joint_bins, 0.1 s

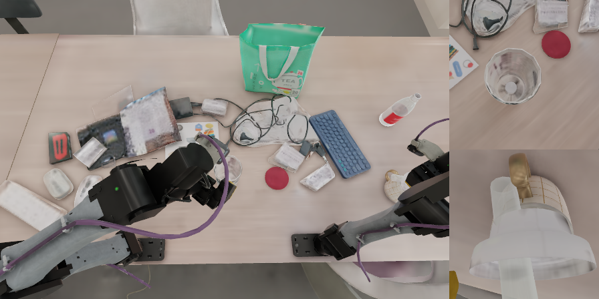R joints -55 110 99 -83 6 -79, 184 -604 138, -12 -1 -99, 41 -91 -4, 92. L joints -61 73 86 -64 -6 -20, 170 41 292, 40 -48 -78, -65 -75 13, 93. Camera 4 21 850, 37 -2 -93, -3 -100 1

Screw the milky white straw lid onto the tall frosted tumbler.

128 128 128 128 128 129 255 128 128 128 128 128 128 255
